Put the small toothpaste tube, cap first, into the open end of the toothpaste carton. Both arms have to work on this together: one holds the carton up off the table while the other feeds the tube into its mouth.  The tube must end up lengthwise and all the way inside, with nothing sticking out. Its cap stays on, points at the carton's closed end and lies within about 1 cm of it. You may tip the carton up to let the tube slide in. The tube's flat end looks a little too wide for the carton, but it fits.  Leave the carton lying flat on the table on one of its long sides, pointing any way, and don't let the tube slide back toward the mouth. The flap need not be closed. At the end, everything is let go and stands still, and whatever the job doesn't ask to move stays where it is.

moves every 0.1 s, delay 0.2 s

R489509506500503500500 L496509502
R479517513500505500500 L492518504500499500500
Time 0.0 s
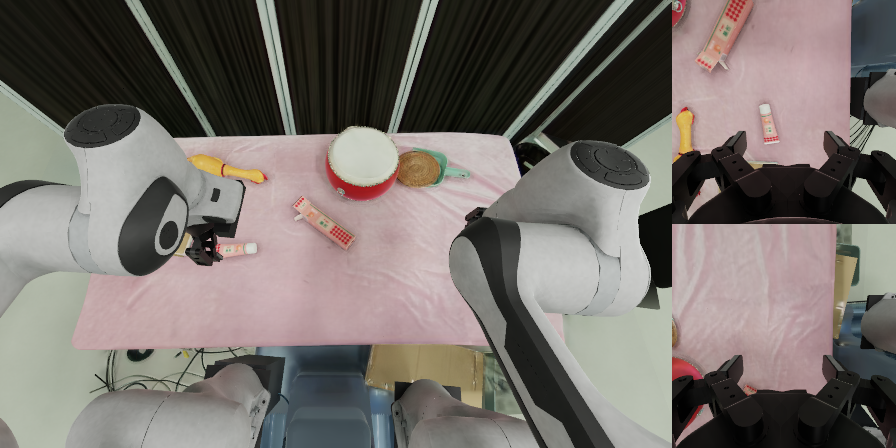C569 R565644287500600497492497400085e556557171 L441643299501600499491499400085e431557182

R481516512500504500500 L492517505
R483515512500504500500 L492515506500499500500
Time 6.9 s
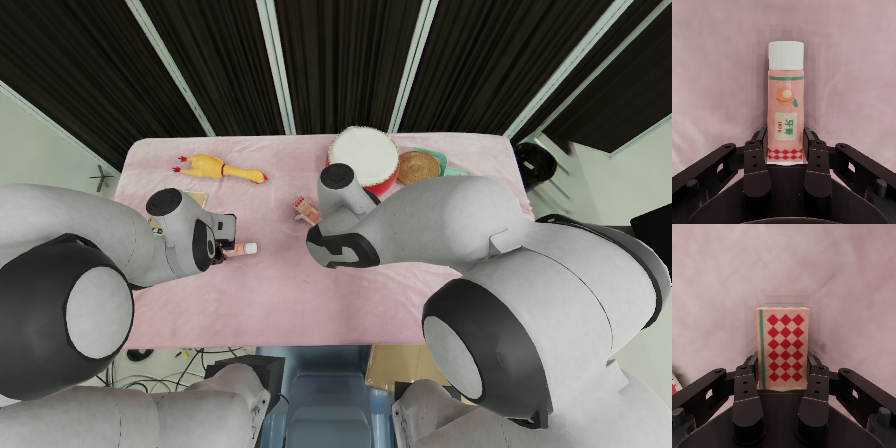C569 R500711327501600500438500422044e545568257 L415712313500600500507500400037e430557251

R500500500500500500460 L500500499500500500465
L500500499500500500465
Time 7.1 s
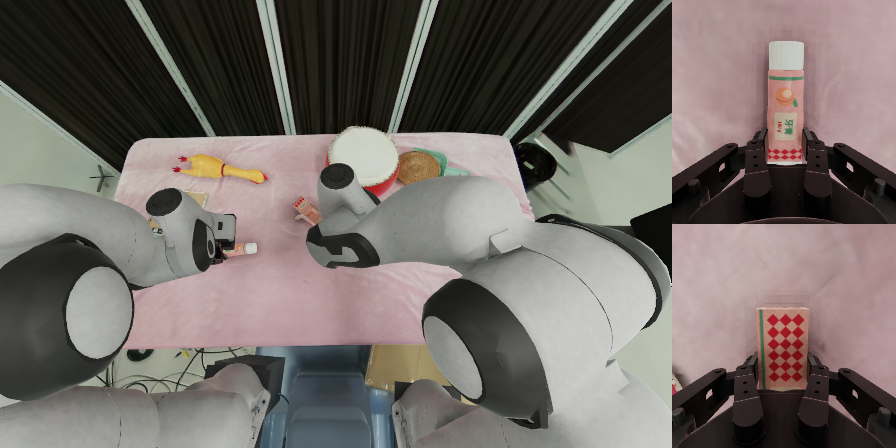C569 R500711327501600500438500422044e545568257 L415712313500600500507500400035e430557251

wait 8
R502486497500498500490 L504486500
R505473494500496500490 L509473500500501500490
R511466485499491500490 L521466500500502500490
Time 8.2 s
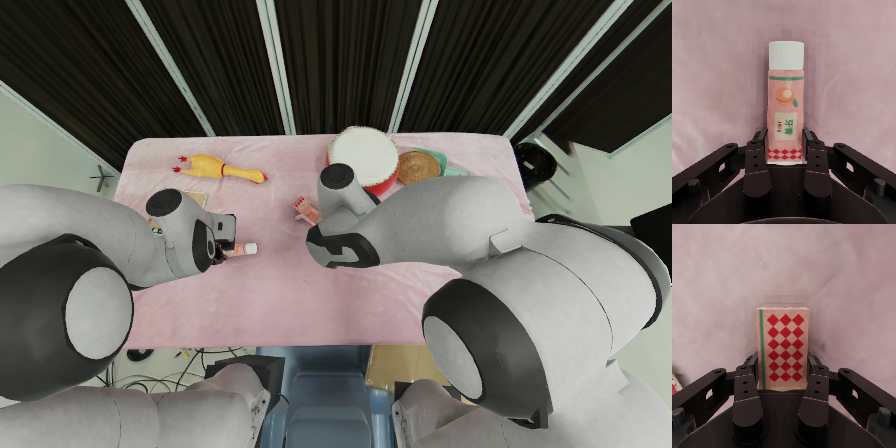C569 R500711327500600500438501421044e545567256 L415712312500600500506500400035e430556250

R515471478499487500490 L529471498500503500490
R516481476499486501490 L534481497500504500490
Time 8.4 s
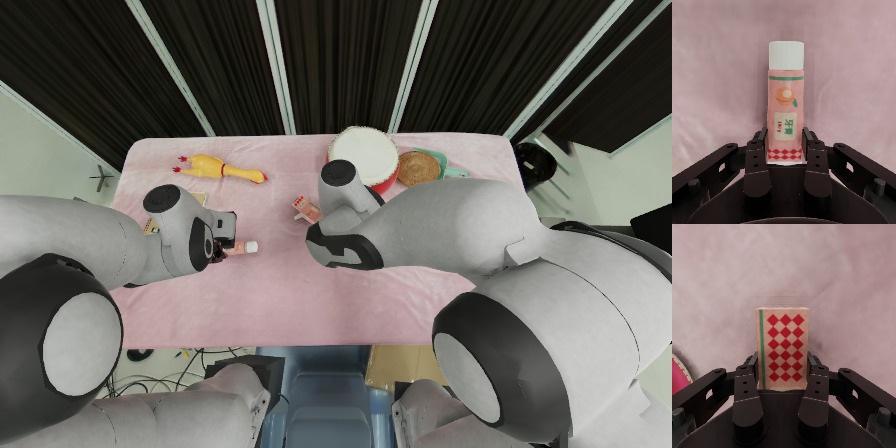C569 R502704326501600501442501418044e546564252 L417705313500600500505500400035e430554244

R516484477500486501490 L533484498500504500490
R510489484500491501490 L521489499
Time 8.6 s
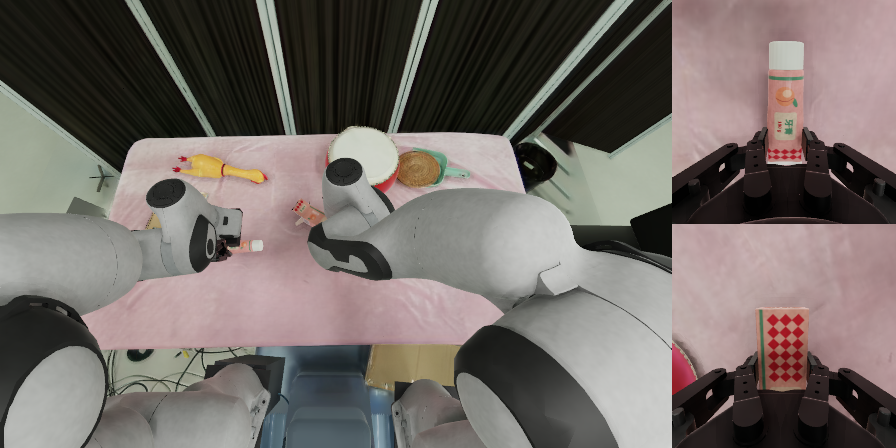C569 R505699321501600500451501413044e548560245 L424700312500600500502500400035e432552237

R511492483500490501490 L523491499499502500490
R513492480500486501490 L528492499500503500490
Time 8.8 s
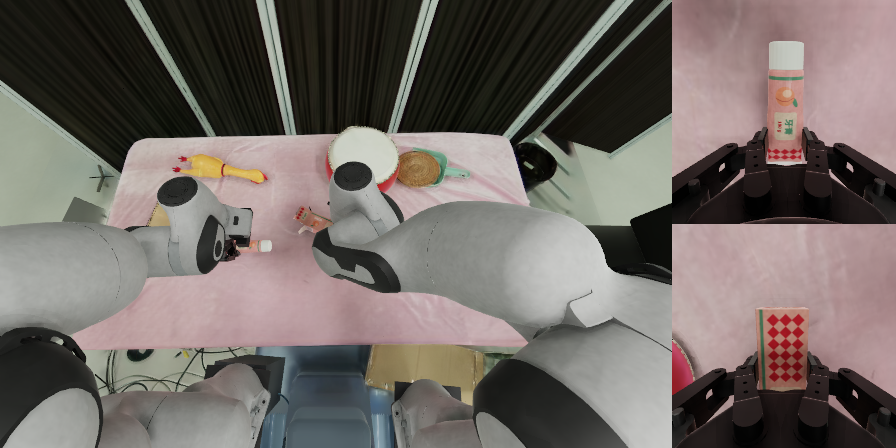C569 R508696317501600500459501409044e550557240 L430697312500600500500500400035e433551233

R512493484500491501490 L525492500
R512494483500491500490 L525494499500502500490
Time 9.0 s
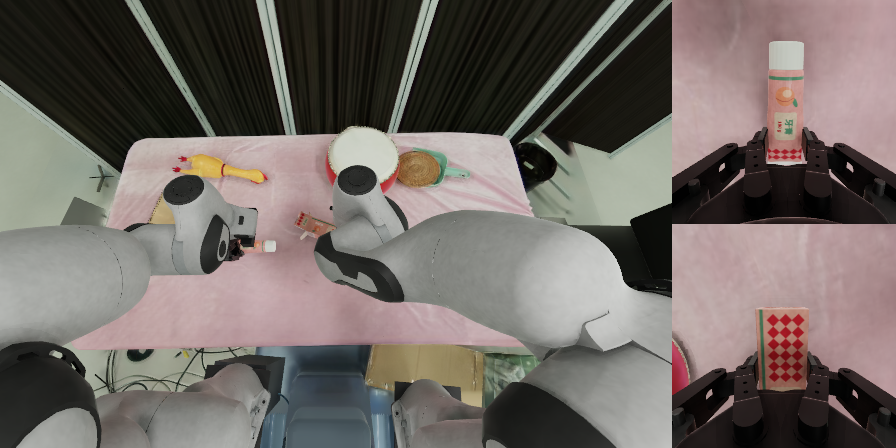C569 R510695314501600500467500406044e550555236 L434696311500600500498500400035e434550231

R512497481499486500490 L526496497499503500490
R512497484500491500490 L525496499
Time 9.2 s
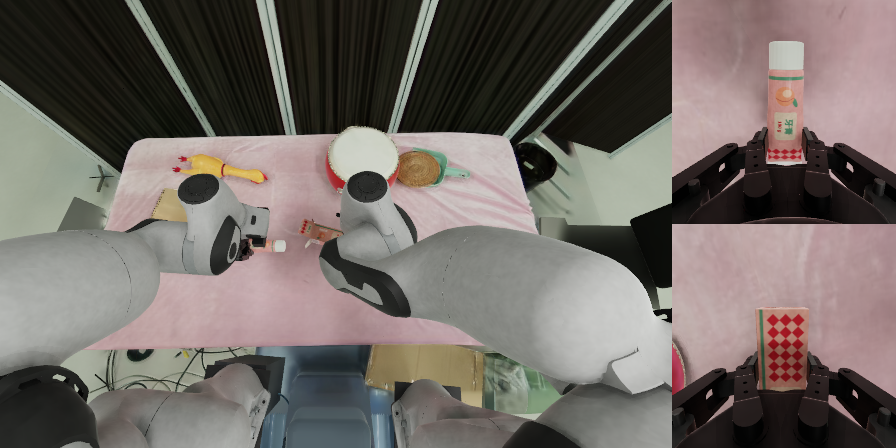C569 R513693311501600501473501404044e550553231 L440695311500600500496500400035e435550230

R509496488501494501490 L523496499500502500490
R504499490500493501490 L518498499
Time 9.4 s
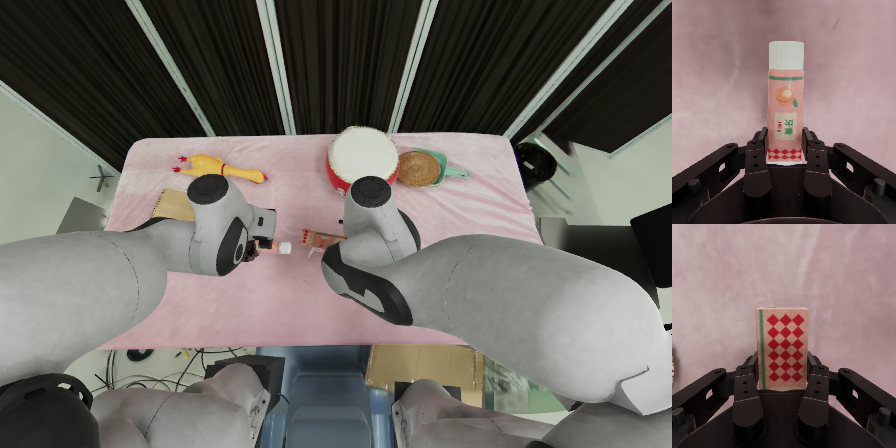C569 R516693307501600500482500402044e550552228 L445694310500600500493500400035e435550229

R506501491499495501490 L519498499500502500490
R504499496 L518498500
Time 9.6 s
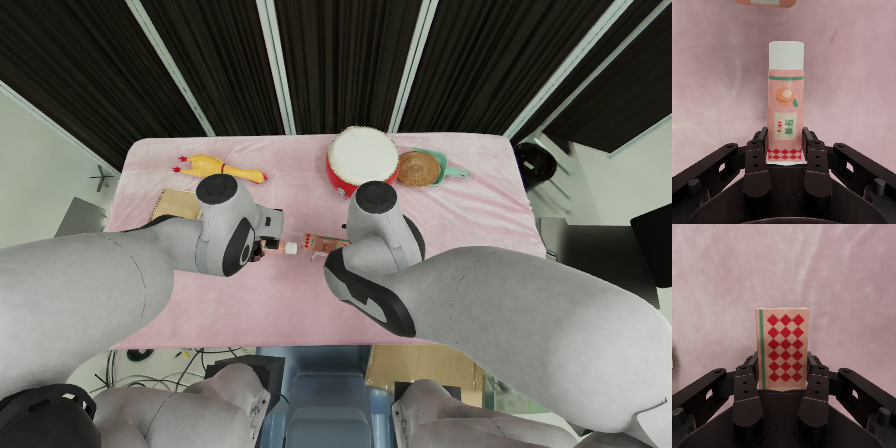C569 R517692305501600501487501401044e550552225 L449694310500600500492500400035e436550229

L513499501
L516499500
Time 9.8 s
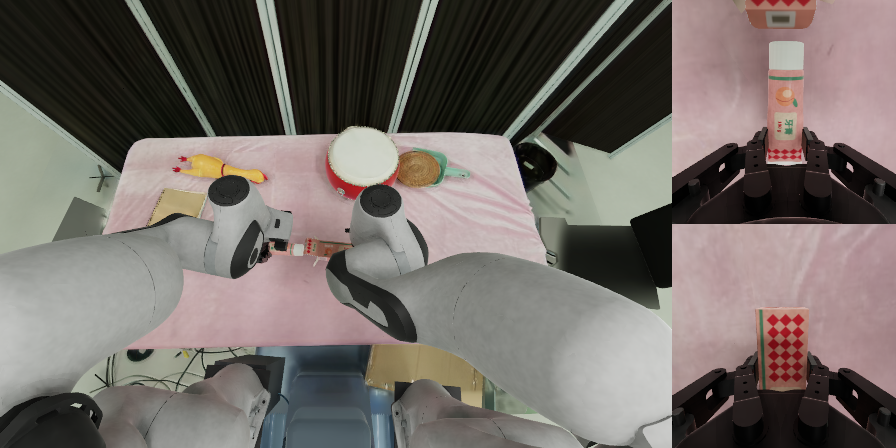C569 R518692304500600500490500401044e551551224 L453694310499600500490500400035e437550229

L516500500
L509500501
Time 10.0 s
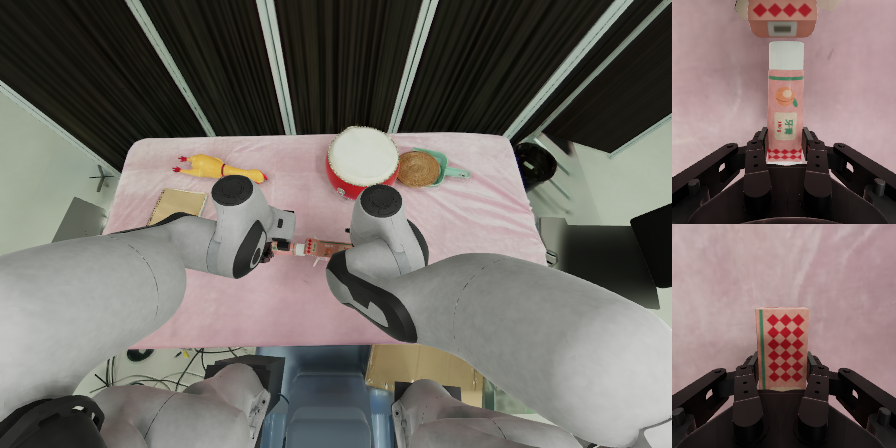C569 R518692304500600500490501401044e551551224 L455693309499600500490500400035e437550229

L506500501
L508499501
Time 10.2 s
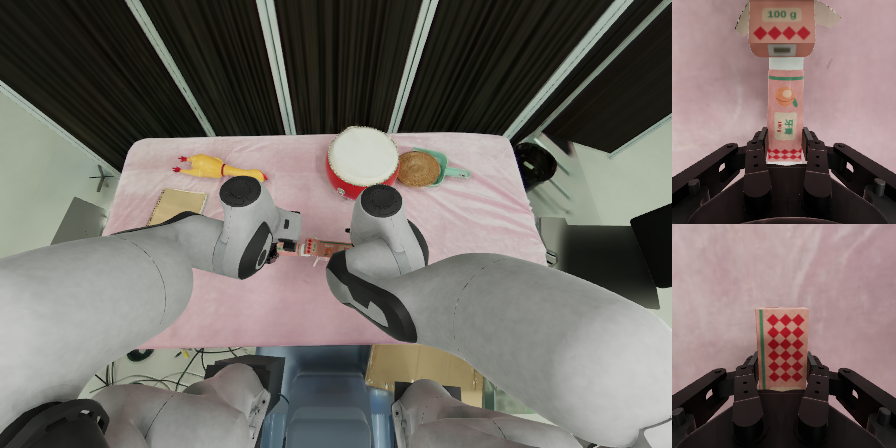C569 R518692304500600500490500401044e551551224 L458693309500600500490500400035e438550229

L510499501
L510499500
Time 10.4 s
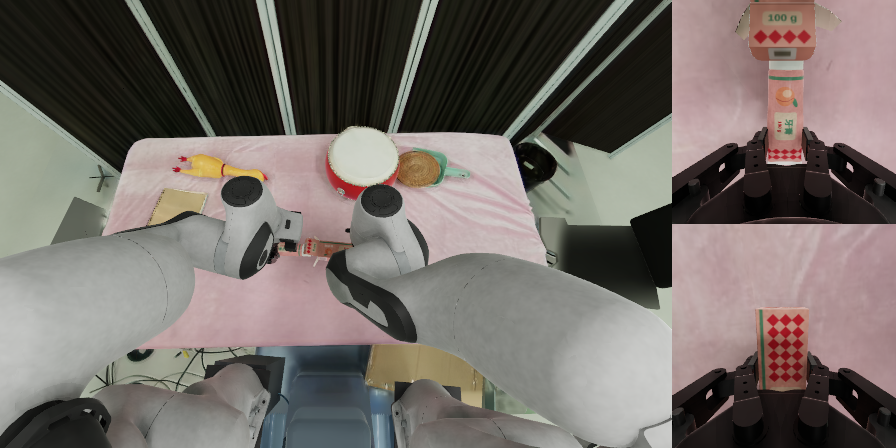C569 R518692304500600500490500401044e551551224 L459694309499600500490500400035e438550229

L508500500
L506499501
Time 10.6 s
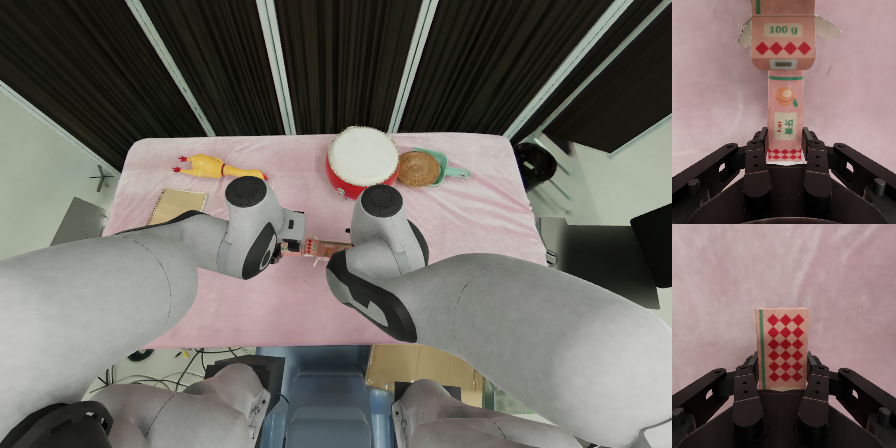C569 R518692304500600500490500401044e551551224 L461693309499600500490500400035e438550229

L503499502
L502500502
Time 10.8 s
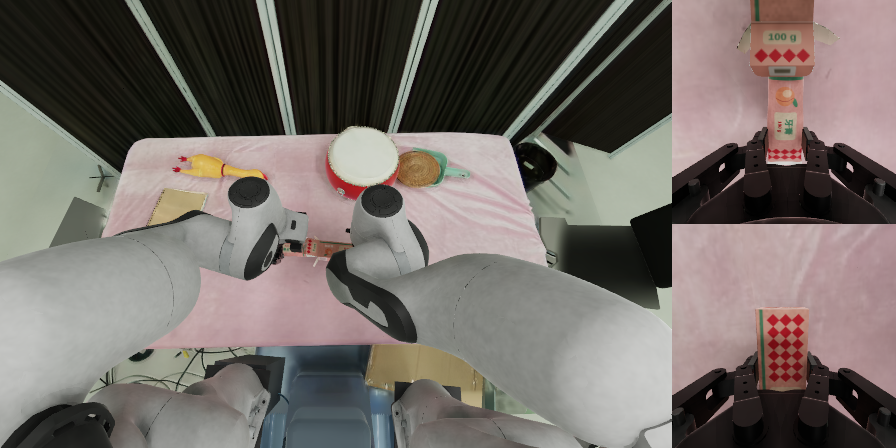C569 R518692304500600500490500401044e551551224 L462693309499600500490500400035e439550229

hold
hold
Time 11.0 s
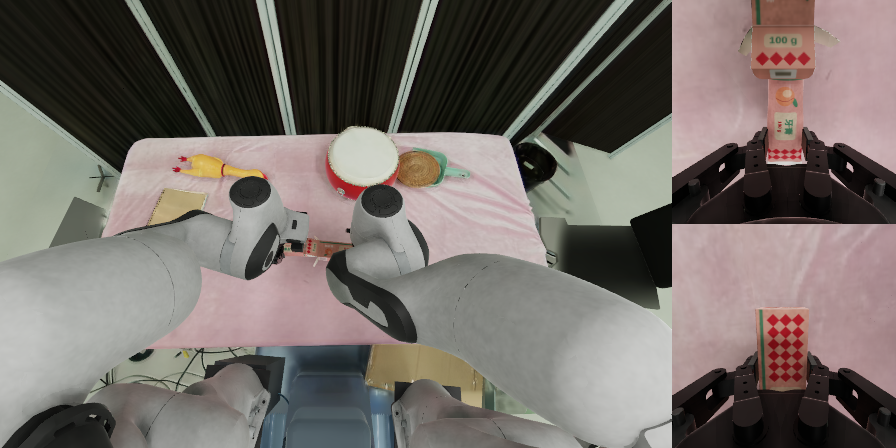C569 R518692304500600500490500401044e551551224 L462693309499600500490500400035e439550229

L501499502
hold
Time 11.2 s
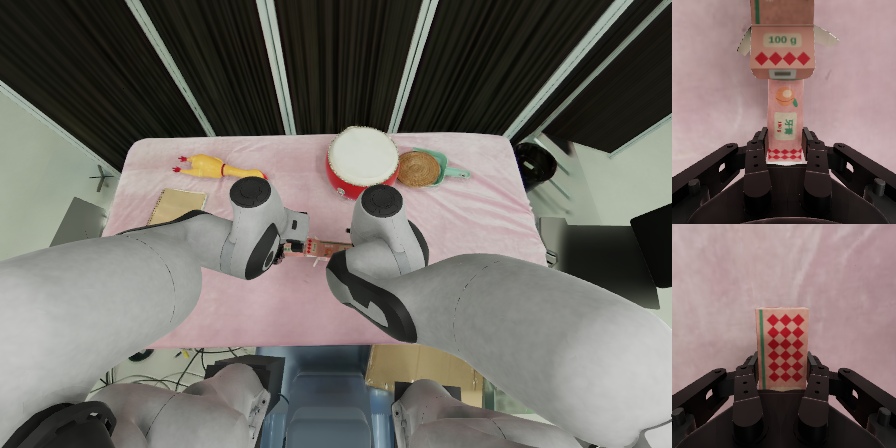C569 R518692304500600500490500401044e551551224 L462694309500600500490500400035e439550229

hold
hold
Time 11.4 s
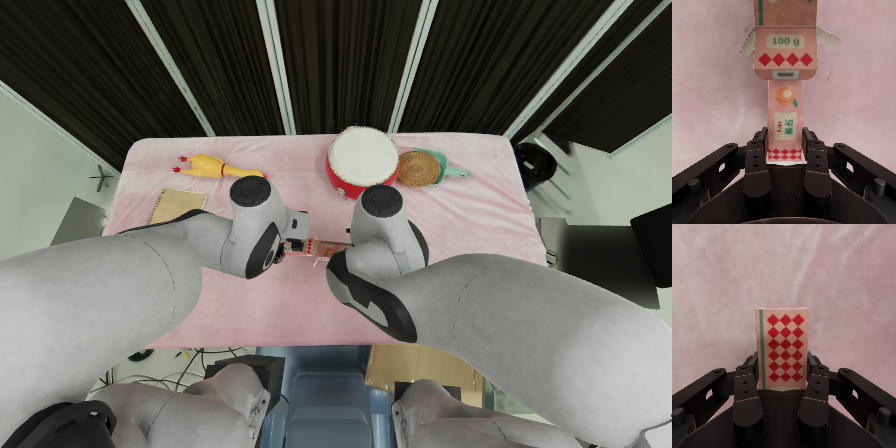C569 R518692304500600500490500400044e551551224 L462693309500600500491500400035e439550230

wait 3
L502499500
L503499501
L506499500
L509500499
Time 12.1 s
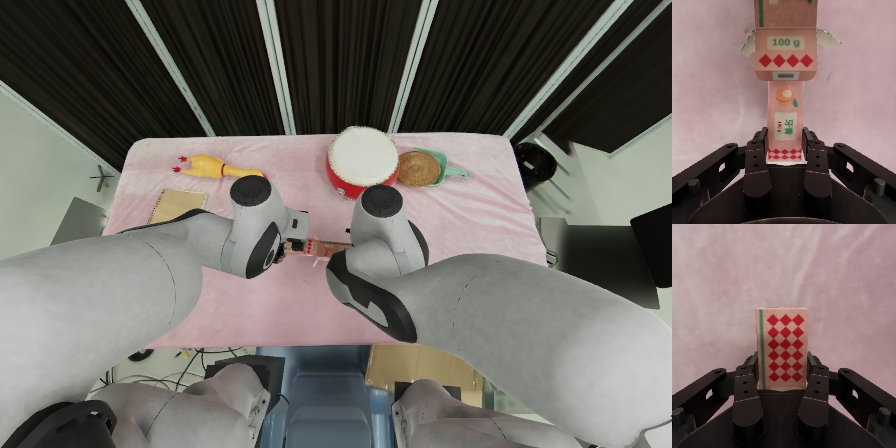C569 R518692304500600500490500400044e551551224 L463693309500600500490500400035e439550230

L513500498
L514500499
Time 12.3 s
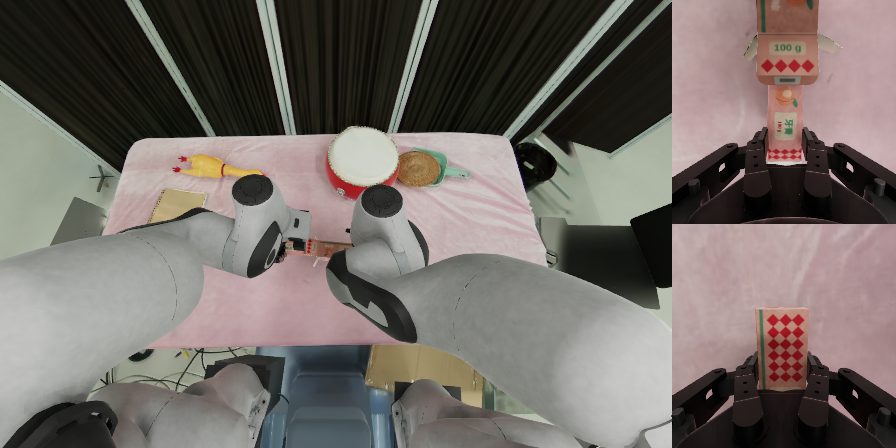C569 R518692304500600500490500400044e551551224 L464693309500600500490500400035e439550230

L514500499
L514500499
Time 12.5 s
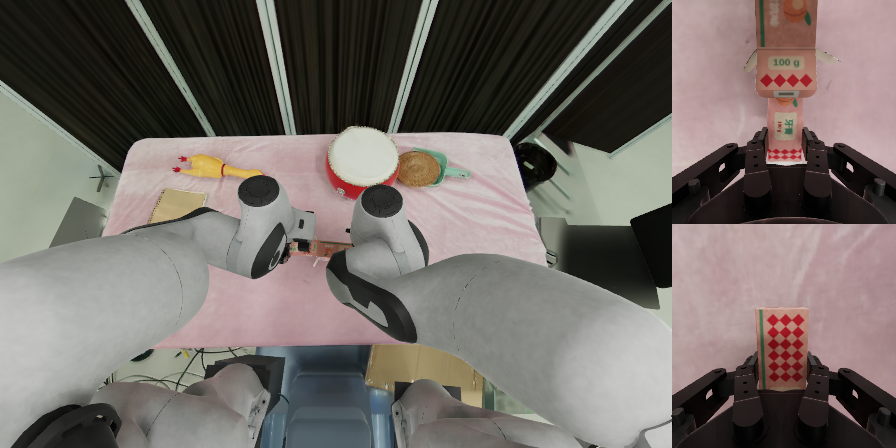C569 R518692304500600500490500400044e551551224 L467693309500600500490500400035e439550230

L512500499
L510500499
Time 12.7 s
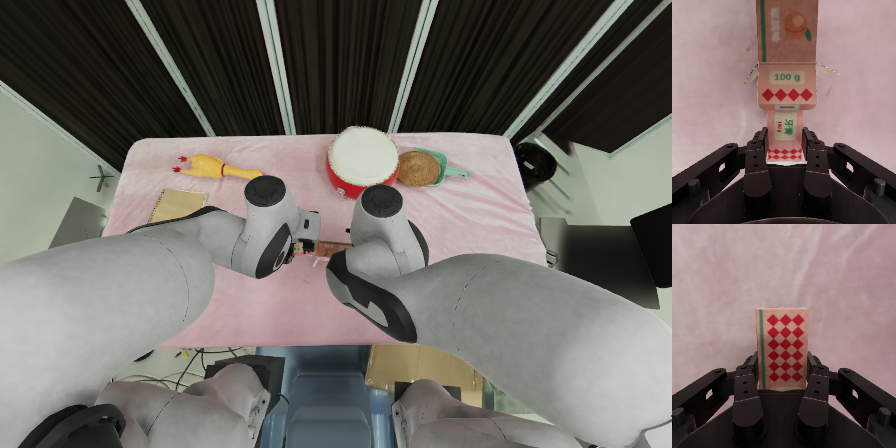C569 R518692304500600500490500400044e551551224 L469693309500600500490500400035e440550230

L507500499
L508500499
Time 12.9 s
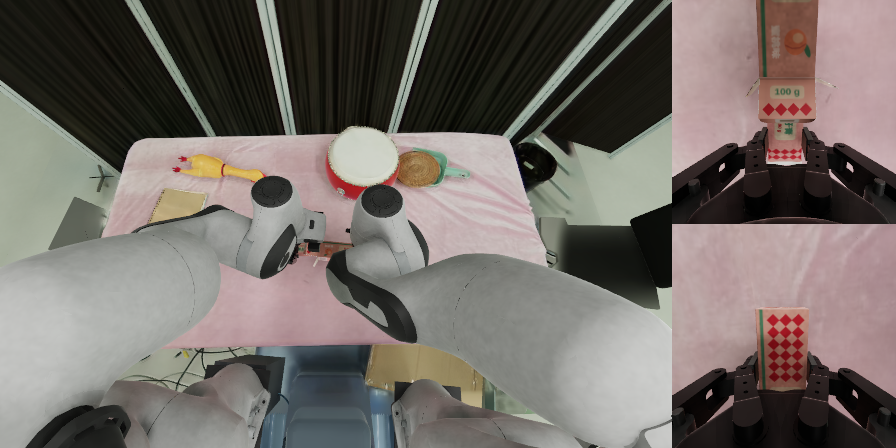C569 R518692304500600500490500400044e551551224 L472693309500600500490500400035e441551231

L508500499
L505501499
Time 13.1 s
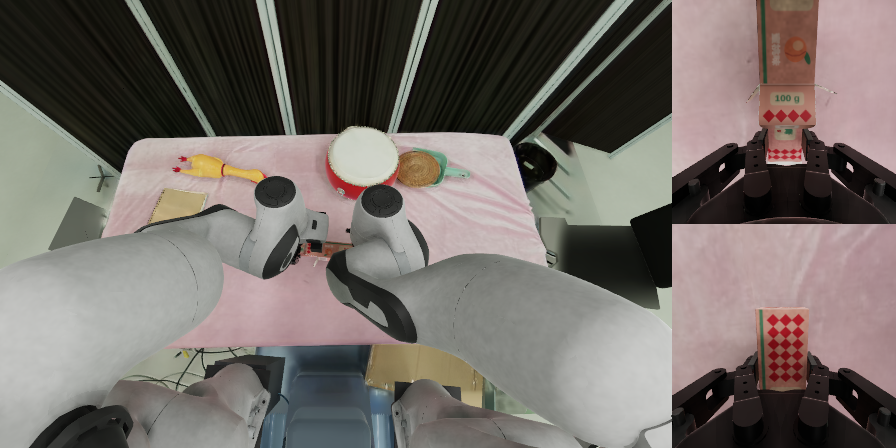C569 R518692303500600500490500401044e551551224 L473693308500600500490500400035e441551231

L504501499
L505500500
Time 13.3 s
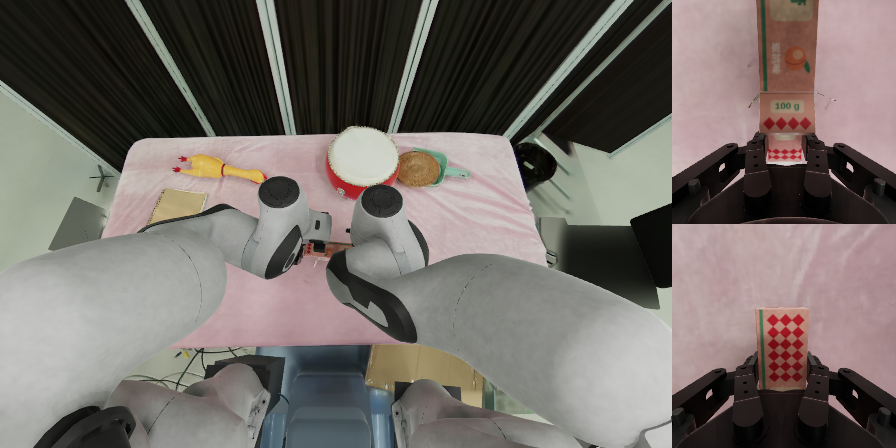C569 R518692303500600500490500401044e551551224 L475693308500600500490500400035e441551231

L505500500
L502500500
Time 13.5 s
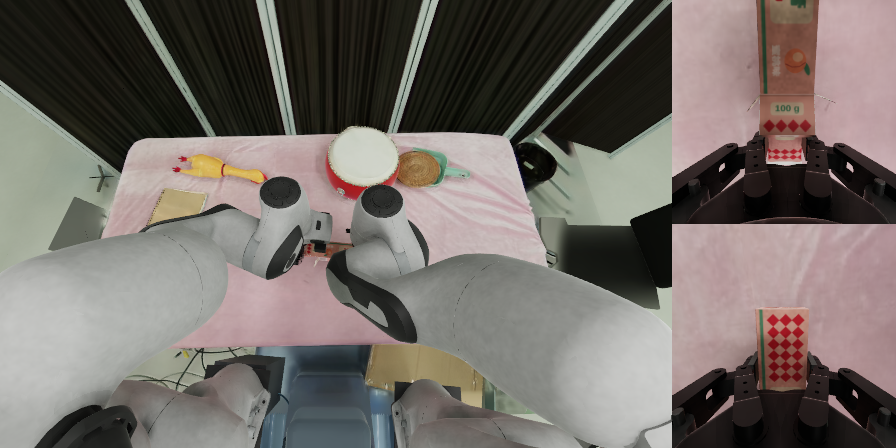C569 R518692303500600500490500401044e551551224 L475693308500600500491500400035e441551231

L499501499
hold
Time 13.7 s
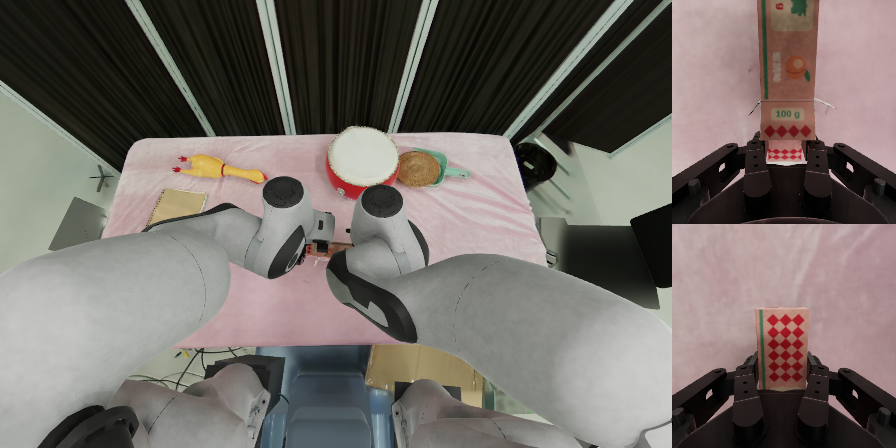C569 R518692303500600500490500401044e551551224 L476693308500600500490500400035e442551232

hold
L500500500500500500533
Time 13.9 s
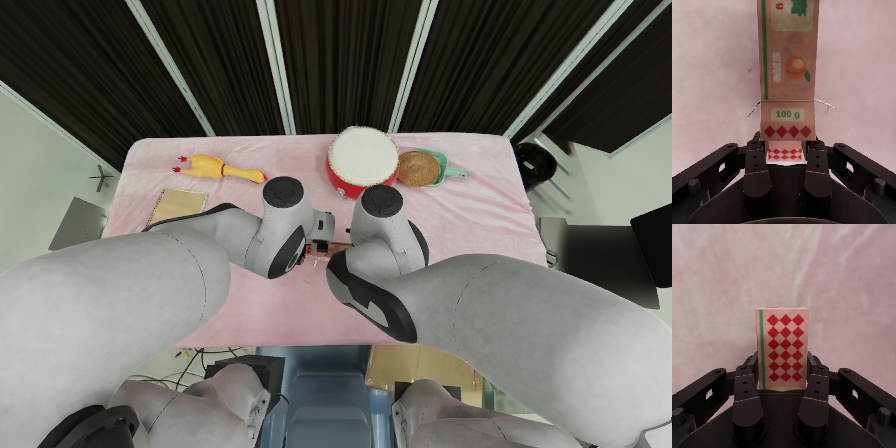C569 R518692303500600500490500400044e551551224 L476693308500600500491500400035e442551232

L500500500500500500533
L500500500500500500533
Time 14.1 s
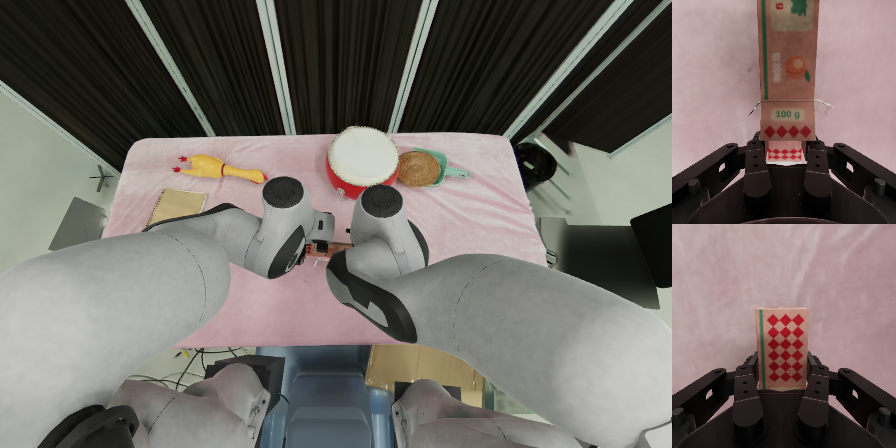C569 R518692303500600500490500400044e551551224 L476693308500600500491500400035e442551232

L500500500500500500526
L500500500500500500517
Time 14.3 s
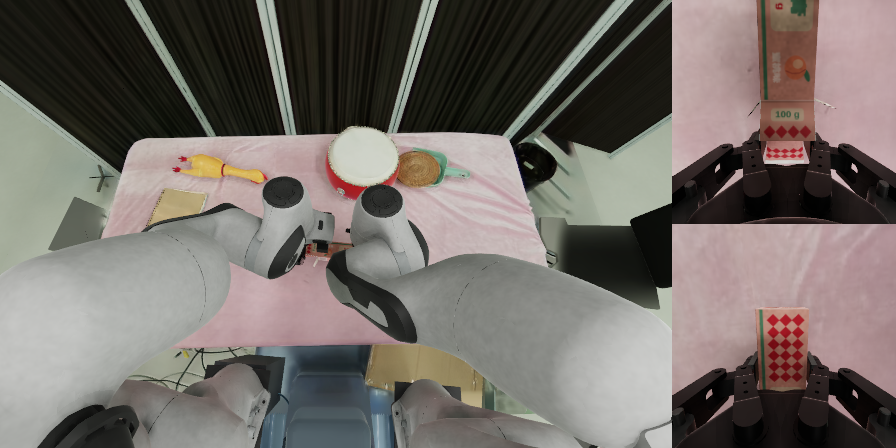C569 R518692304500600500490500400044e551551224 L476693308500600500491500400046e442551232

L500500500500500500509
hold
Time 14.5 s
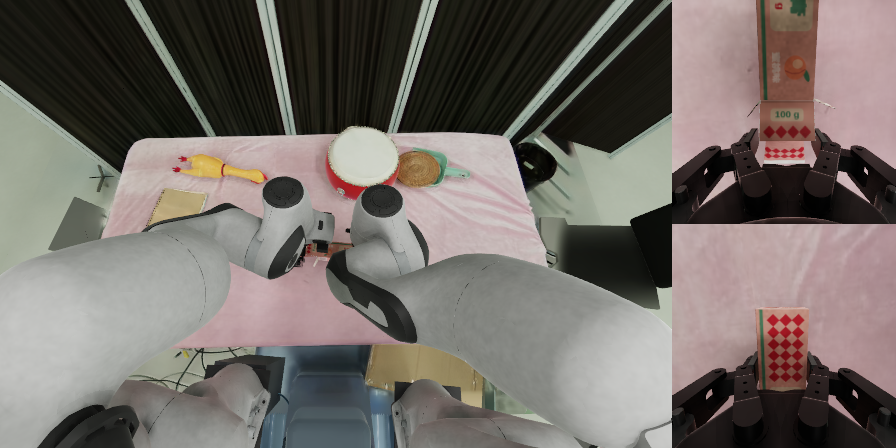C569 R518692304500600500490500400044e551551224 L476693308500600500491500400063e442551232

hold
hold
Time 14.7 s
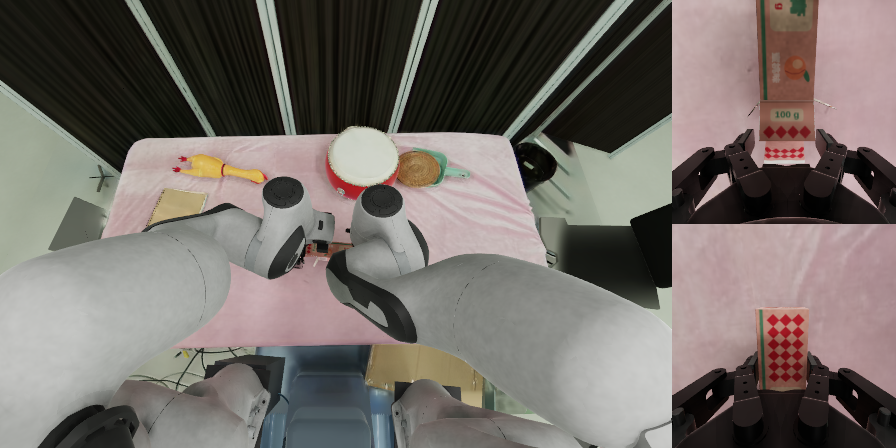C569 R518692304500600500490500400044e551551224 L476693308500600500491500400068e442551232

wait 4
L491494501
L482488502
R499499500500500502490 L471483502
R499499500501500504490 L468483502
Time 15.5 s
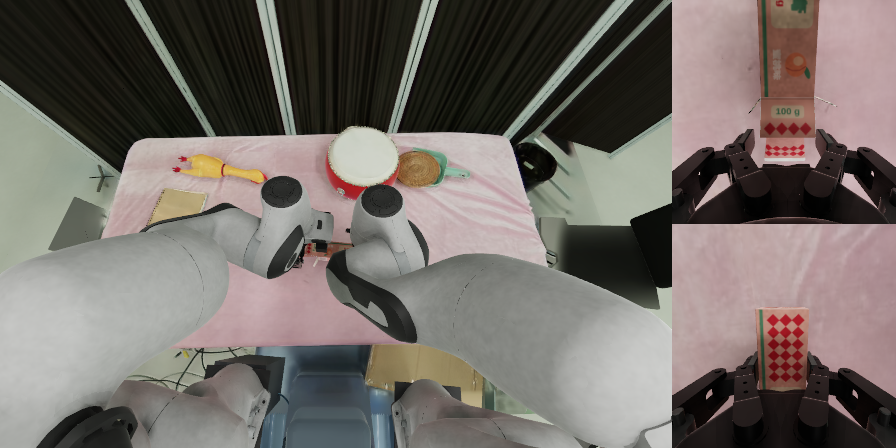C569 R518692304500600500490500401044e551551224 L474692309500600500491500400068e441551230

R500499500501500505490 L470486502
R501498499501500507490 L469487503
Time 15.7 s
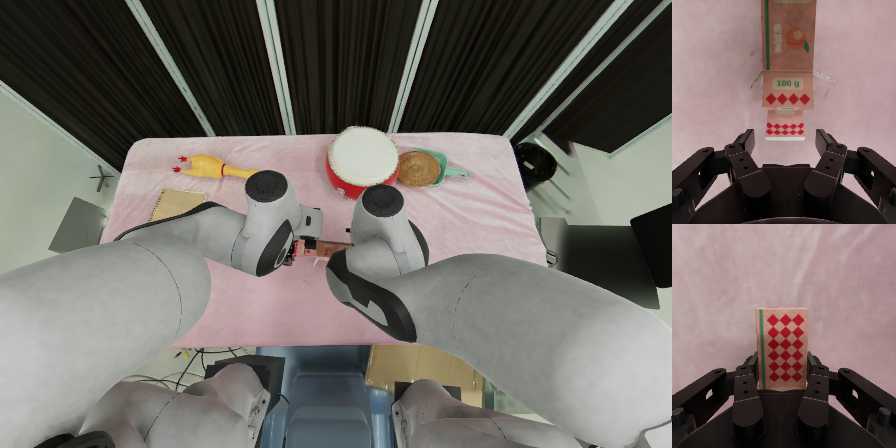C569 R518692304498600500490500401044e551551223 L468688309500600500491500400068e439550226

R500496500501500510490 L468487502
R499496500501500512490 L466486502
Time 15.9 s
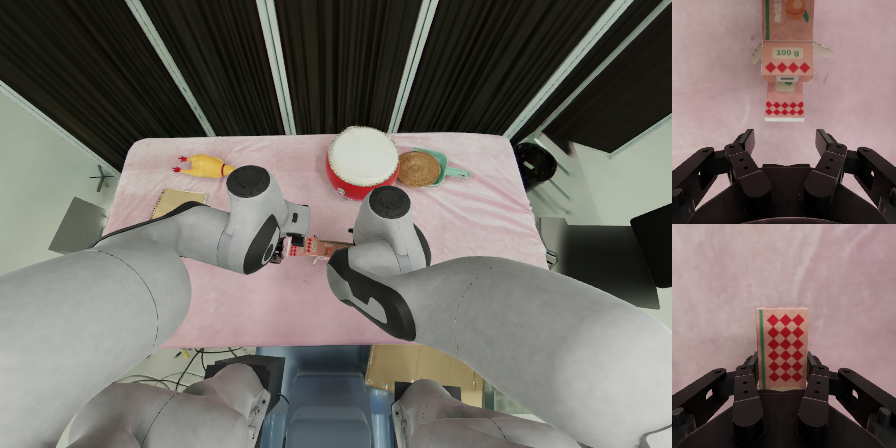C569 R518692304495600501490501401044e551551223 L462686310500600500491500400068e437549223

R499496499501499513490 L468487502
R498496499502499513490 L474490502
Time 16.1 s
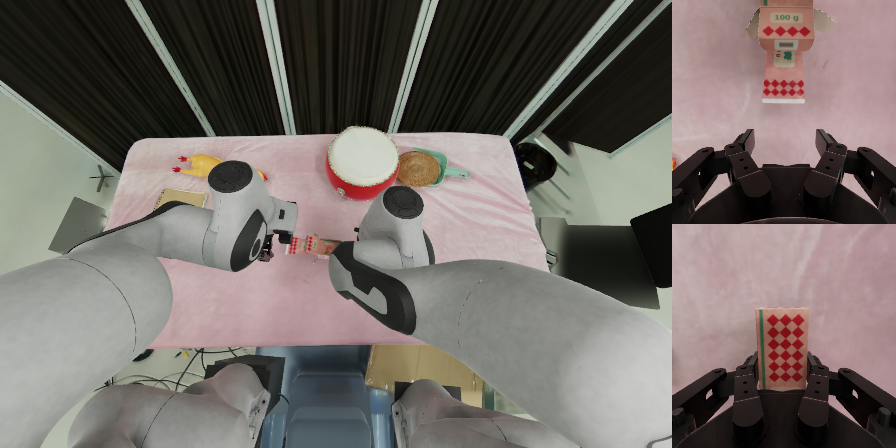C569 R518691304487599502489500401044e551551222 L455683310500600500491500400068e436549220

R498496500502500512490 L479493501
R498496499501500514490 L484494501
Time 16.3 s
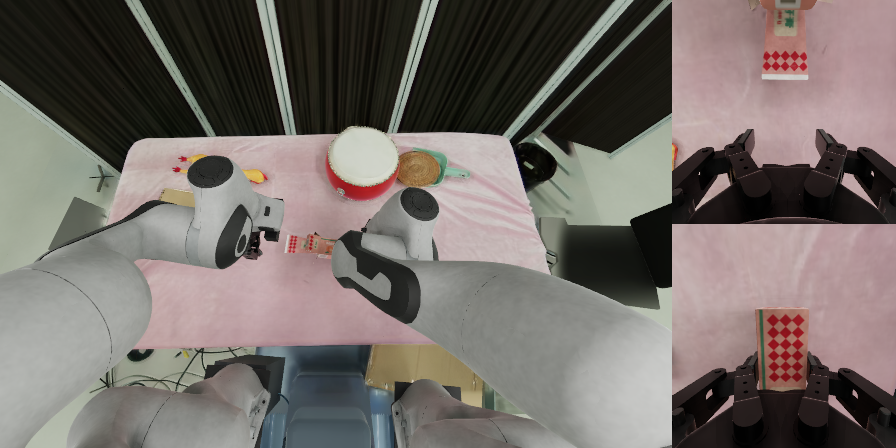C569 R518691304478598502490500401044e551551221 L449681311500600500491500400068e434549217

R497495499501500516490 L487494501
R499495501502500512490 L491496501
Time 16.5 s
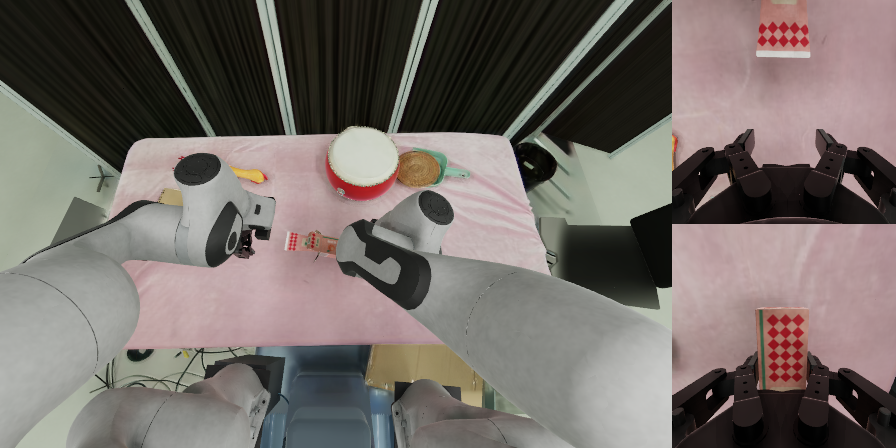C569 R517690304470595504489500401044e552551221 L445679311500600500491500400068e434549216

R498495500502499512490 L496498500
R496495499502499516490
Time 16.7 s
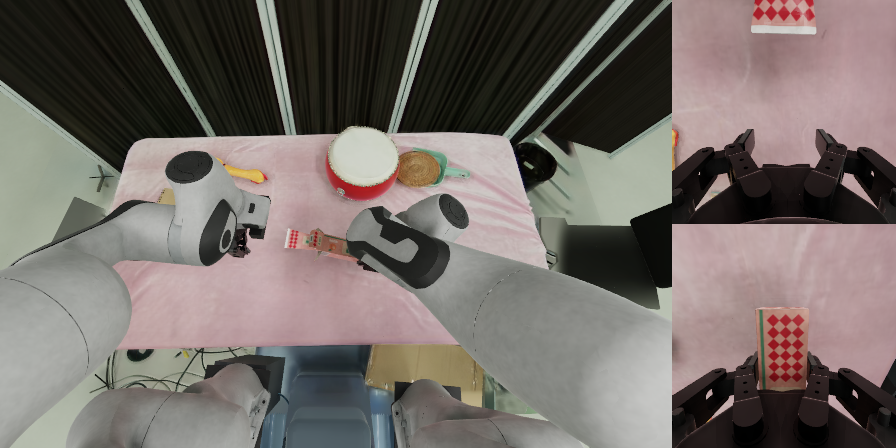C569 R517689304460592504489500401044e552551221 L442678312500600500491500400068e433549215

R498493501502500520490
R501494502502500519490
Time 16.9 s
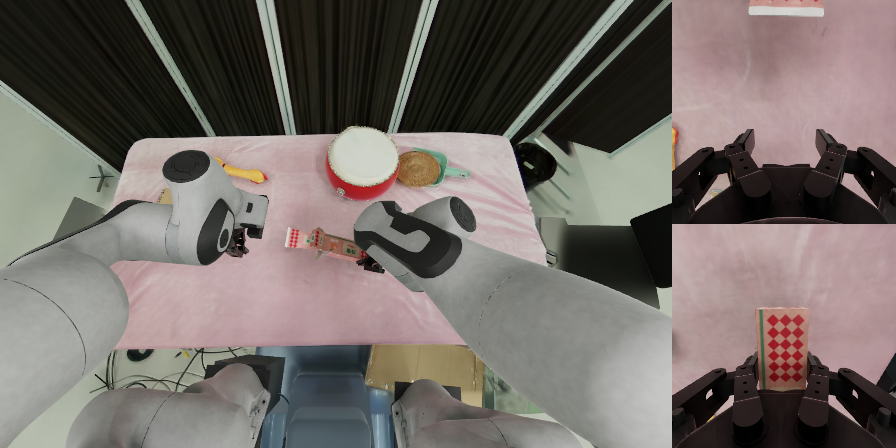C569 R516689303453588505490500401044e553551221 L442678312500600500491500400068e433549215

R497495500502499519490
R497495501503500519490
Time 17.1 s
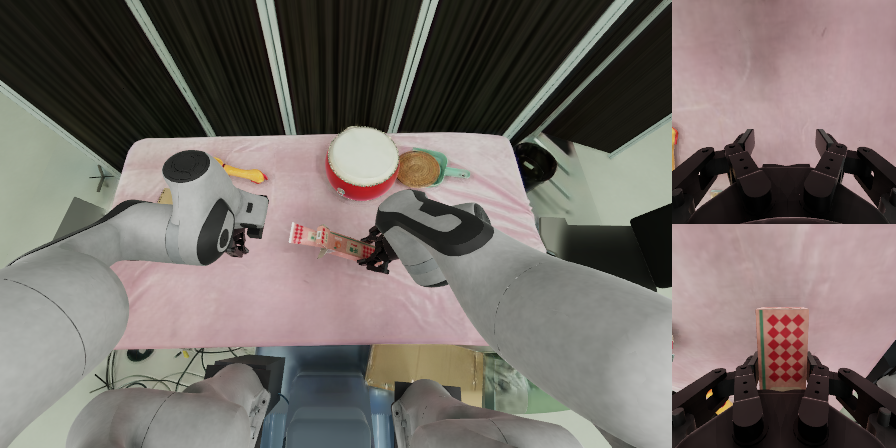C569 R517687304441580506489500401044e554551222 L442678312500600500491500400068e433549215

R499494502503500519490
R499494502502500519490
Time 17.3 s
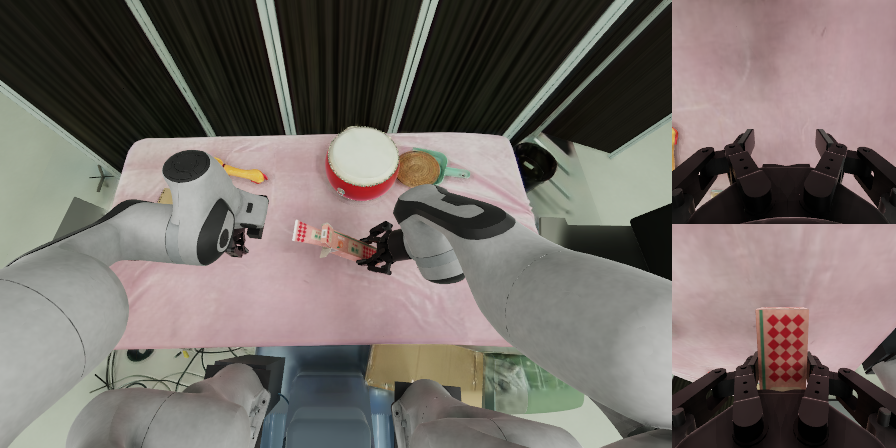C569 R516686303431572507490500401044e556551225 L442678311500600500491500400068e433549215

R498494501502500519490
R499494501503500518490
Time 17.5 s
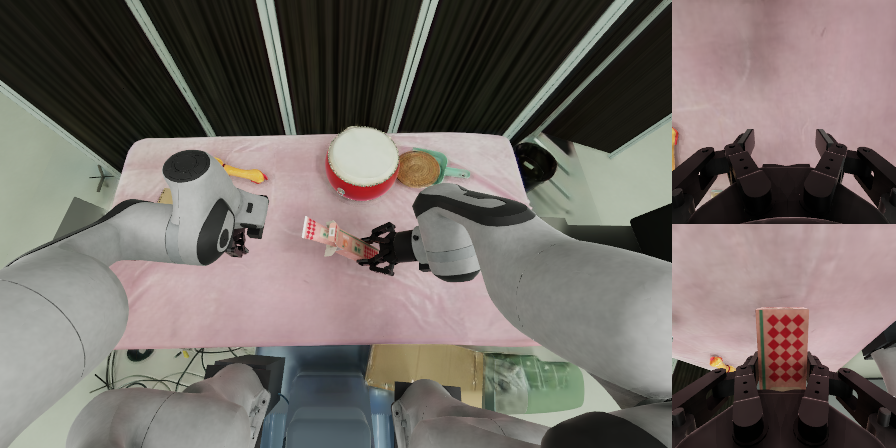C569 R516685303422562508489500401044e558552228 L442678311500600500491500400068e433549214

R499495501502500515490
R499495502501500513490
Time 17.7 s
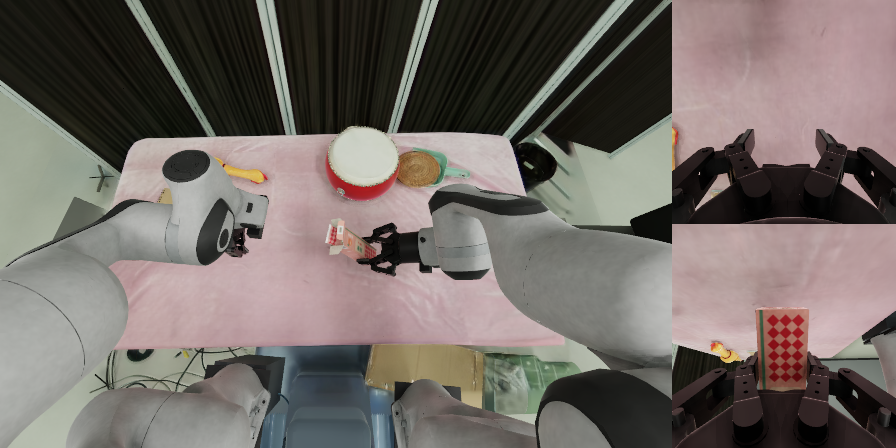C569 R516684304414550509489500401044e560553233 L442678311500600500491500400068e433549214

R499497502501499507490
R500498501
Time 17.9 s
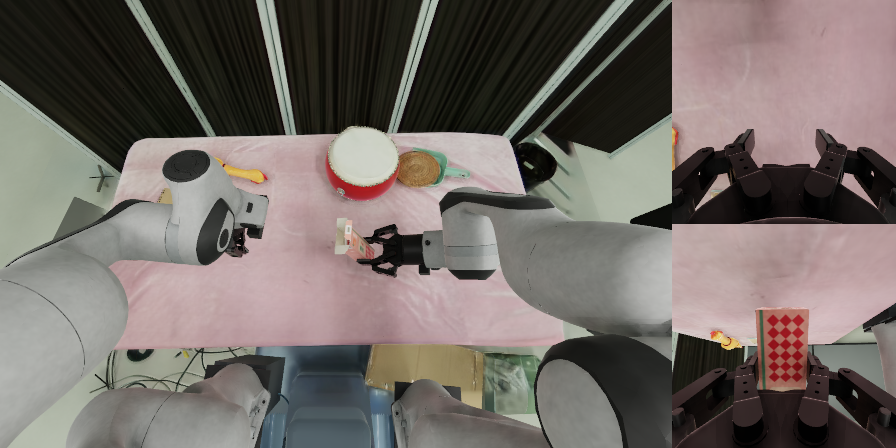C569 R516684304409541510489499401044e562555237 L442678311500600500491500400068e433549214

hold
R499498499
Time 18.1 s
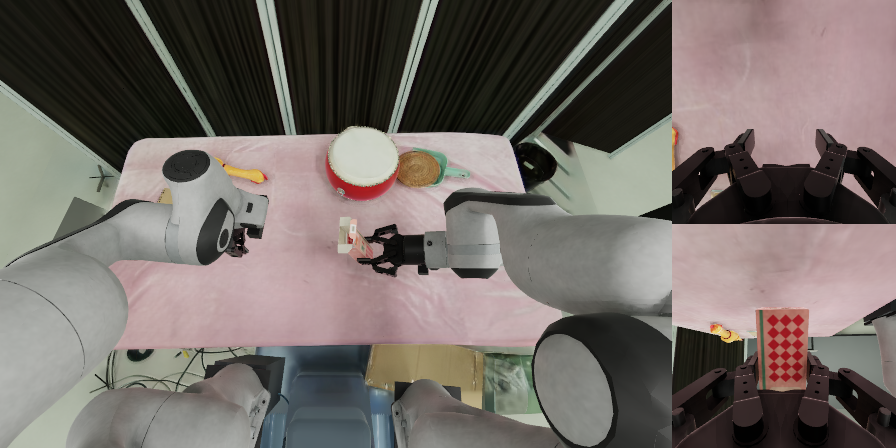C569 R516683304408537509490499401044e563556239 L442678311500600500491500400068e433549214

hold
hold
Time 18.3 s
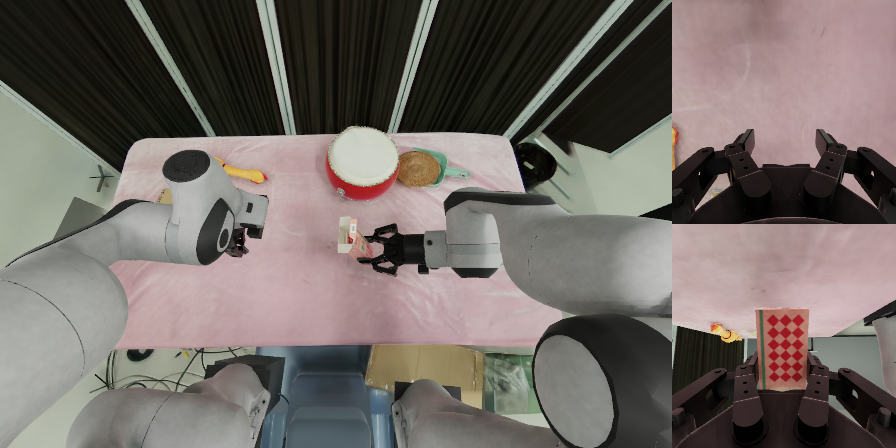C569 R516683304408538509490500401044e563556239 L442678311500600500491500400068e433549214

hold
hold
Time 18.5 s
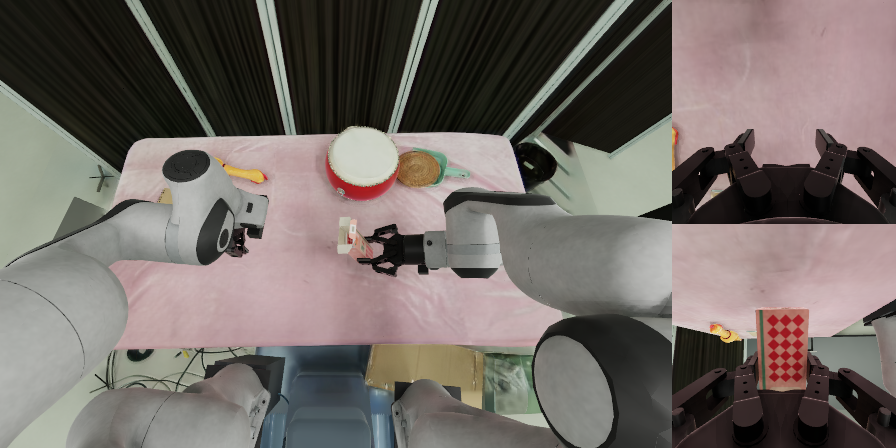C569 R516683304408538509490500401044e563556239 L442678311500600500491500400068e433549214

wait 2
R500503500499500494490
R500508500499500488490
R499512500499500483490
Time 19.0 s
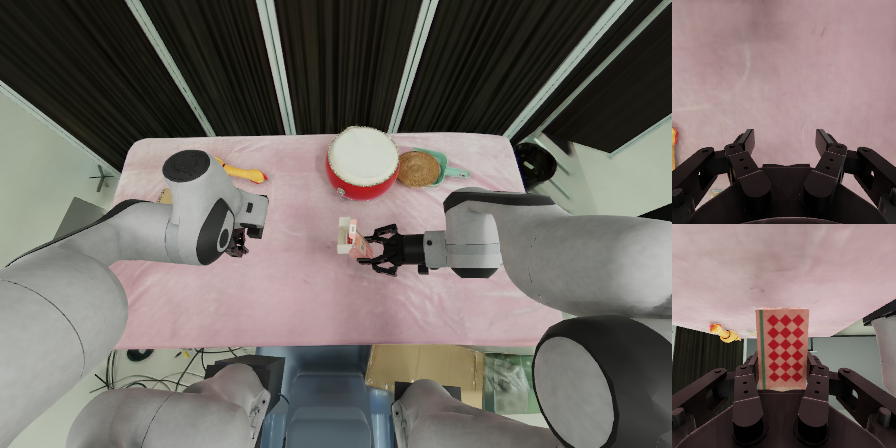C569 R516683304408539509490500401044e562556238 L442678311500600500491500400068e433549214

R498513499498500482490
R501516500498501480490
